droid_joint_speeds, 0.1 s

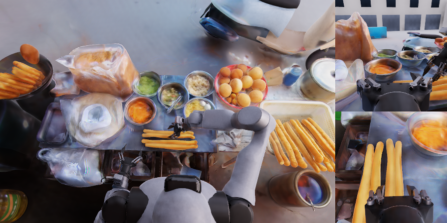R joints -137 -72 67 93 80 -5 -21, 443 43 45, 3 54 -84, 100 1 4, 59. L joints 131 -69 -42 -139 -19 -6 -2, 309 238 178, 96 -16 -24, -17 -99 0, 90. Camera 13 34 1264, 43 1 -90, 3 -100 0

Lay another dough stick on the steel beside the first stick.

[0.40, 0.19, 0.04, 0.30, 0.09, -0.14, -0.09, 0.00, 0.00, 0.00, 0.00, 0.00, 0.00, 0.00, 0.00, 0.00]
